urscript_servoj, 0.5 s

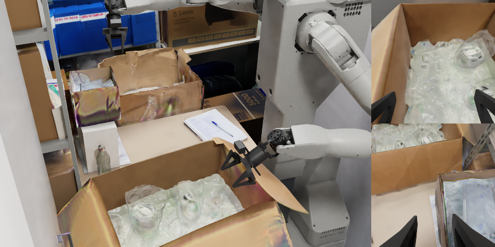R joints -77 -53 69 73 -33 -20 79, 709 -243 504, 7 68 -73, 100 -6 3, 39. L joints -37 39 17 -131 52 34 -22, 436 405 301, 86 8 -50, 9 -100 1, 89. Camera 905 1509 1391, -22 -78 -59, -96 27 0
servoj([-1.3410, -0.9179, 1.2029, 1.2800, -0.5674, -0.3521, 1.3728]) # right
rq_move(144) # right
servoj([-0.6392, 0.6721, 0.3011, -2.2915, 0.9156, 0.5890, -0.3916]) # left
rq_move(3) # left

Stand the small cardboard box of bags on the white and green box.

servoj([-1.3333, -0.9470, 1.2075, 1.3079, -0.5728, -0.3712, 1.3806]) # right
rq_move(141) # right
